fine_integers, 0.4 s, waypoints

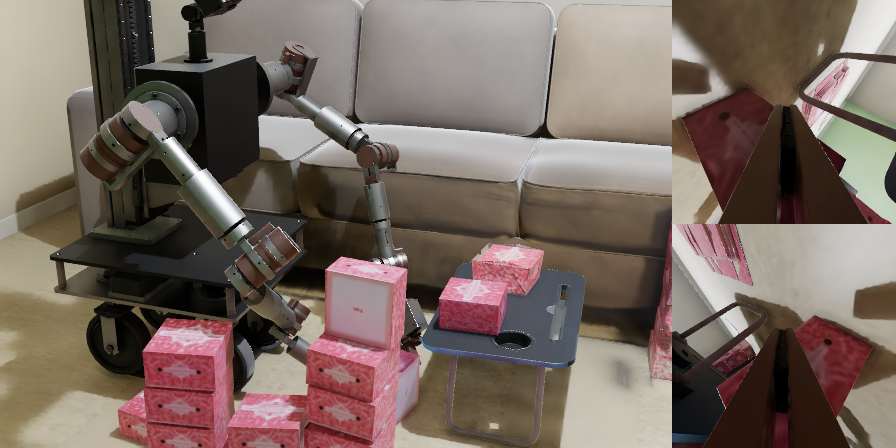R 470 -161 95, 72 30 -62, -68 14 -72, 0. L 515 40 101, 56 -56 -62, 67 -14 73, 0. Camera 944 -1739 1142, -32 88 -34, 94 34 0
46983,-16125,9496,-16083,16135,-4186,0,51503,3979,10117,18684,12435,2162,0

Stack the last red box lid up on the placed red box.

47161,-16048,8549,-16069,16037,-4154,0,51622,3809,9179,18690,12472,2192,0
